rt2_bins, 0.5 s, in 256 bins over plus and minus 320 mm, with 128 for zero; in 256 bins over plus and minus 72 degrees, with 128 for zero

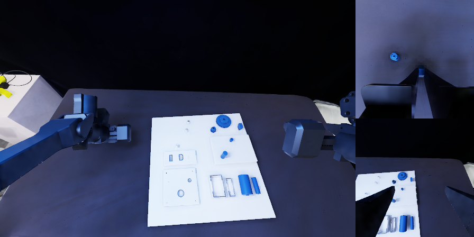R 350 -253 269, 74 0 -67, -1 -100 -1, 86. L 449 288 26, 41 3 -91, 7 -100 0, 6. Camera 186 22 548, 55 2 -84, 1 -100 -1

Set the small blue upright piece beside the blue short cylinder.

0 128 128 128 128 128 128 0 128 128 129 128 128 128 201
